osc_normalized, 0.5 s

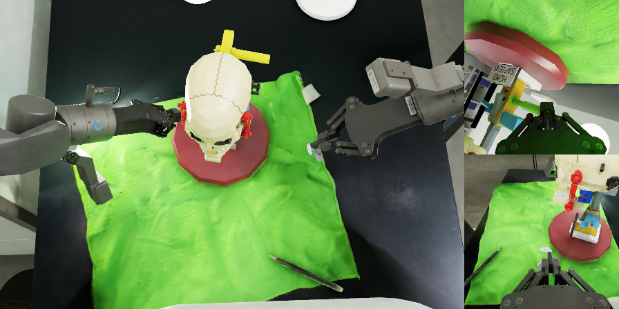R 357 -121 151, -17 84 -51, 98 18 -3, 6. L 441 103 62, 33 -69 -65, 64 67 -38, 0. Camera 105 19 891, 30 -1 -95, -3 -100 0

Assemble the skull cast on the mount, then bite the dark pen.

[0.096, 0.066, 0.098, 0.177, 0.146, -0.190, 1.00, -0.003, -0.016, 0.001, 0.000, 0.000, 0.000, 1.00]
